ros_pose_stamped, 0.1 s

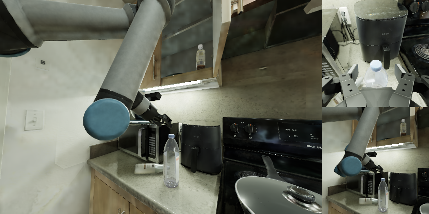R 536 -142 307, 80 -27 -53, -32 -95 0, 65. Camera 72 -346 370, 90 44 6, 44 -90 1
pose: {position: {x: 0.5361, y: -0.1420, z: 0.3073}, orientation: {x: 0.864, y: -0.142, z: 0.477, w: 0.076}}
gripper: {position: 0.0655}

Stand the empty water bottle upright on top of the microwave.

pose: {position: {x: 0.5439, y: -0.1446, z: 0.2996}, orientation: {x: 0.864, y: -0.142, z: 0.478, w: 0.077}}
gripper: {position: 0.0647}
